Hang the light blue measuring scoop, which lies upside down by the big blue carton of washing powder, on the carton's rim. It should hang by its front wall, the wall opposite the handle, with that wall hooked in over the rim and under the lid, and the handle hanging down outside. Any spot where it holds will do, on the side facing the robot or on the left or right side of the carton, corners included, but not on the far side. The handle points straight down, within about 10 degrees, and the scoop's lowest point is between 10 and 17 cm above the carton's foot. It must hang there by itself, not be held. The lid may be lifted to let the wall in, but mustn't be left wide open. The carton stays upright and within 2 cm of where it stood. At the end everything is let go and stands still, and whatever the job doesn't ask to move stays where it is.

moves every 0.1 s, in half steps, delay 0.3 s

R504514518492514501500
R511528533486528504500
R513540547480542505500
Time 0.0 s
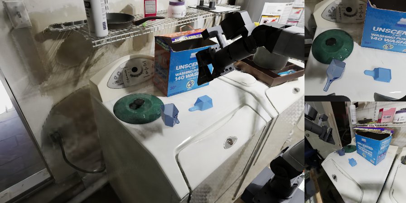C536 R549586403455567559579499561074

R518552556476550503500
R518554556475552506500
R519550552475554506500
R521548548475554506500
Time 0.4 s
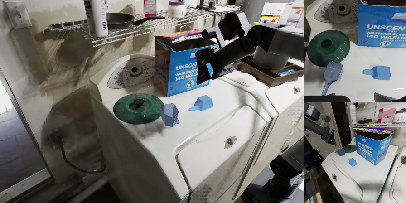C536 R549589407460570560585504552074

R520548546475554506500
R522552539472554504500
R525558535470554504500
R525558531468554502500
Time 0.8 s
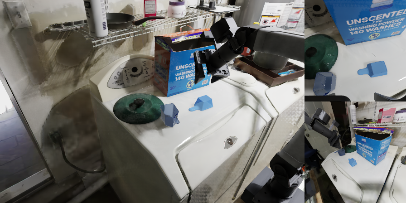C536 R551595415473575560595511529074

R526558527468554502500
R526558525468556502500
R525558521468556502500
R525558519468556502500
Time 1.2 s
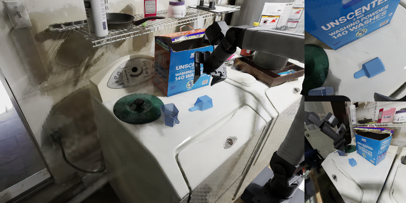C536 R553601423484581557598517503074

R525558519468554500500
R524556515466554501500
R524556513466556501500
R525556509466556501500
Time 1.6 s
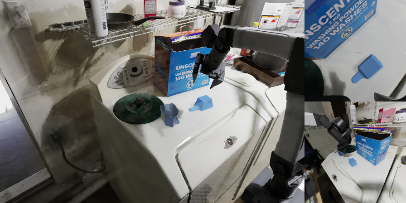C536 R555607429494586550595520477074

R525558507466556501500
R525558503464554501500
R523556503466554501500
R519546493472540500500
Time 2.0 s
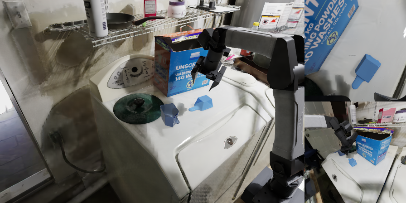C536 R556612434502592540586519452074

R514542488472536500500
R512538486472534502500
R509538493474534502500
R511538488476526501500
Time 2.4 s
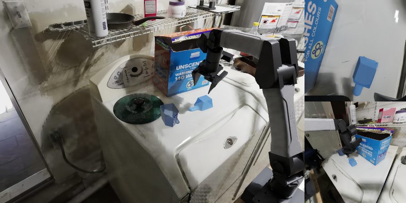C536 R558617438508595529572514432074

R510538484476524499500
R508538485476526501500
R507538491476528501500
R509538491476528501500
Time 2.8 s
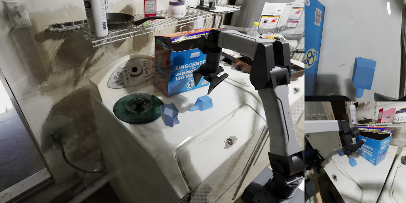C536 R559619439511597522562511422074

R508536487478520501500
R508530483480514501500
R505524481484508500500
R504522483486506498500
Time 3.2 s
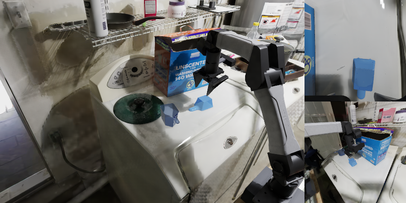C536 R559621440511598516553508415074

R504524485488504498500
R504524485488504498500
R504522487490502499500
R503516492492502499500
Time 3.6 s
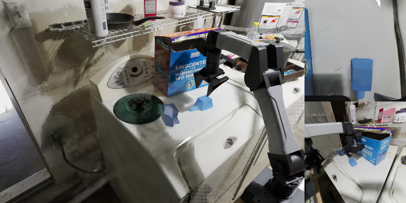C536 R560622440511599513550506413074

R503510494
R503506495
hold
hold
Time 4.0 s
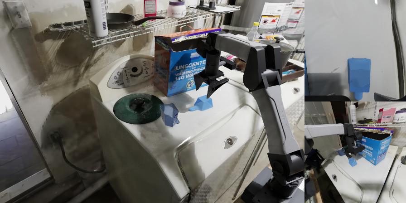C536 R560624438512599509549502413074

hold
R505528495
R509552493
R508564497
R500546514513500504500
R491518534521500507500
